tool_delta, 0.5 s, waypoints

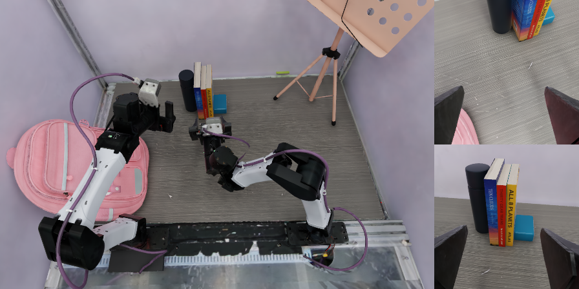R -53 736 533, -11 -20 98, 99 -2 11, 82. L -213 697 532, 28 44 86, 95 0 -31, 85. Camera 964, -3 86 51, 100 4 0

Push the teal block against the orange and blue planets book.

R500500500500500500504 L497497493500500500501
